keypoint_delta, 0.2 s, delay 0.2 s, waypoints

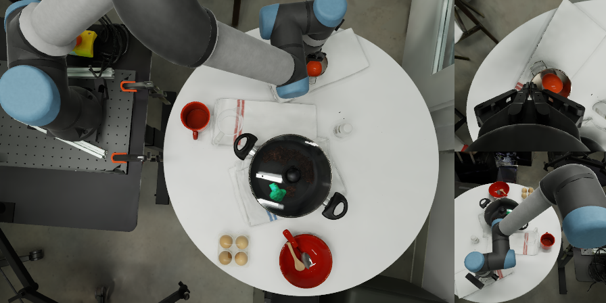R 231 989 385, -1 100 0, 81 1 -59, 4. Camera 1058, 0 100 8, 100 0 0

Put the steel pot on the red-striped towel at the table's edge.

R502499500501500498494500503
